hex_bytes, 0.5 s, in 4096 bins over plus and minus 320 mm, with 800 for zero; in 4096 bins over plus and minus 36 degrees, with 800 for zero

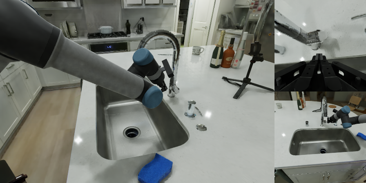R 145 381 727, 45 75 49, 19 45 -87, 1. Camera 487, -1 49 87, 100 2 0

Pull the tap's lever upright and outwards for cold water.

860810831800800800FFF
